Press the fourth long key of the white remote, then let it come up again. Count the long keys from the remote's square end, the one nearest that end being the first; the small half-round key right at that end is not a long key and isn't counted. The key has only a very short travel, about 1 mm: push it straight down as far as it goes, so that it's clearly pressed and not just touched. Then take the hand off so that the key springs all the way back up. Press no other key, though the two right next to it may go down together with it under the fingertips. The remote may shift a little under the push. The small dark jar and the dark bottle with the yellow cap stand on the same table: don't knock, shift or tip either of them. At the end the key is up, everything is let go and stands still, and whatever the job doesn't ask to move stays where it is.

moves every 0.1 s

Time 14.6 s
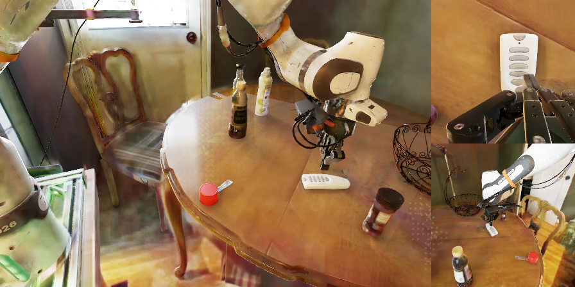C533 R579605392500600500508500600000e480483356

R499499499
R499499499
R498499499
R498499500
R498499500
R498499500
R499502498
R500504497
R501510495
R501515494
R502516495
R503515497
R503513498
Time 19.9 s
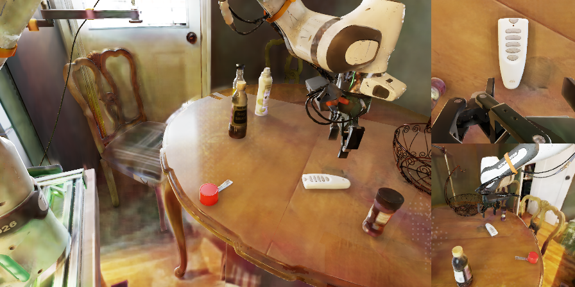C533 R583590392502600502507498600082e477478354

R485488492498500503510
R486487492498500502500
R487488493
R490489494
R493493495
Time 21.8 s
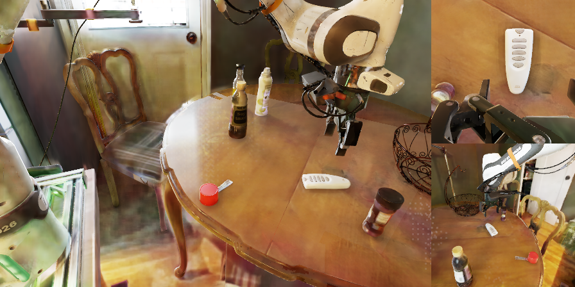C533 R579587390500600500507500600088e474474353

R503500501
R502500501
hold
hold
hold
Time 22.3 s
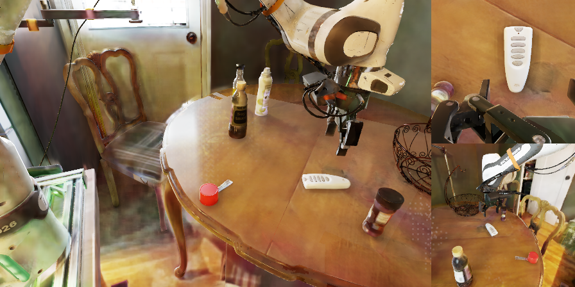C533 R580587390500600500507500600088e475474353

hold
hold
hold
hold
hold
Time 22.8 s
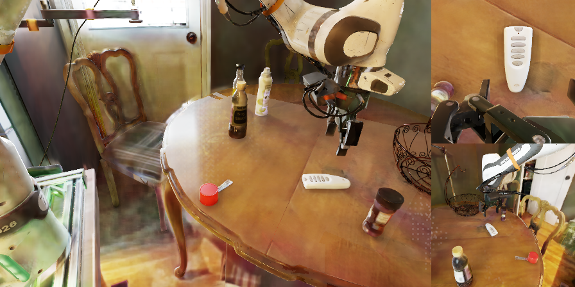C533 R580587390500600500507500600088e475474353

done
